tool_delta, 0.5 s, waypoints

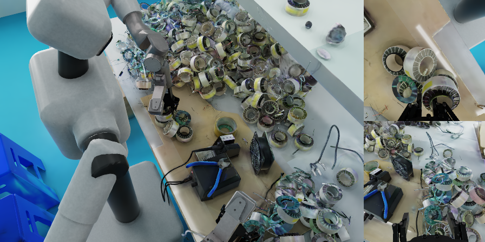R 155 761 254, 56 58 59, 72 0 -69, 70. L -47 940 744, 11 99 -11, -98 13 16, 17. Camera 1018, 0 80 60, 100 0 0

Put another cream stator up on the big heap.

L468479434504494500483
